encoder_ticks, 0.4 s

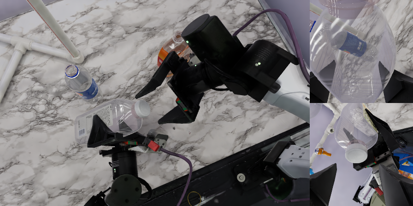R joints 25 80 70 -47 -34 95, 251 -50 240, 17 70 -70, -82 -30 -49, 74. L joints -65 89 25 56 -48 43, 276 54 147, 95 -29 -10, -26 -60 -76, 77. Camera 135 -3 777, 22 -10 -97, -41 -91 0
2332,2956,2840,1512,1665,3130,74,1310,3065,2334,2686,1503,2538,77

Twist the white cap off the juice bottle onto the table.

2337,2954,2844,1524,1666,3127,74,1305,3056,2336,2711,1496,2535,36
